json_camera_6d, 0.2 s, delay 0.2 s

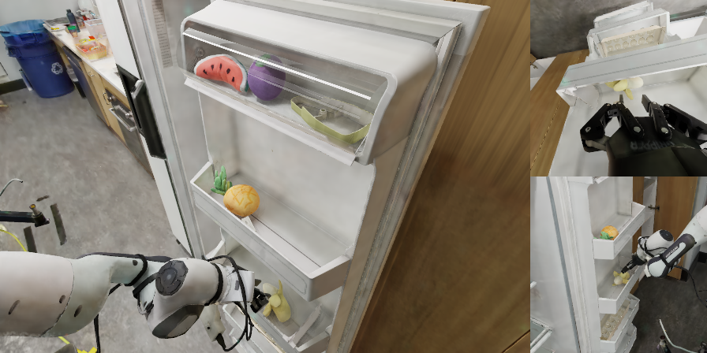R -10 319 858, 50 37 78, -54 -57 62, 46. Camera 915, -3 -76 -65
{"arm": {"position": [-0.010, 0.319, 0.858], "rotation": [-0.678, 0.730, 0.090, -0.537, -0.574, 0.618], "gripper": 0.046}}

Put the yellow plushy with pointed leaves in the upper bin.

{"arm": {"position": [0.010, 0.316, 0.877], "rotation": [-0.639, 0.756, 0.142, -0.553, -0.580, 0.598], "gripper": 0.046}}
